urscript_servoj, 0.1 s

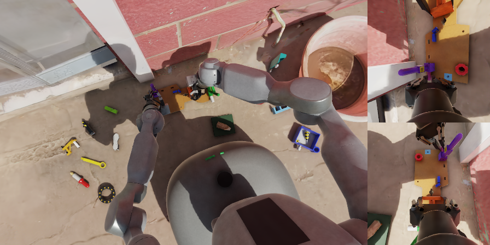R joints -4 81 -68 42 22 -23 -42, 505 6 34, 1 27 -96, 100 -2 0, 60. L joints 40 -66 15 -63 46 24 31, 554 201 24, 53 0 -85, -85 2 -53, 11. Camera 312 99 1142, 5 -2 -100, -32 -95 0
servoj([-0.0744, 1.4137, -1.1948, 0.7256, 0.3763, -0.4048, -0.7285]) # right
rq_move(97) # right
servoj([0.6908, -1.1507, 0.2697, -1.0924, 0.7942, 0.4208, 0.5496]) # left
rq_move(226) # left

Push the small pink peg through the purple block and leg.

rq_move(206) # right
servoj([0.6927, -1.1542, 0.2672, -1.0930, 0.7954, 0.4161, 0.5481]) # left
rq_move(255) # left
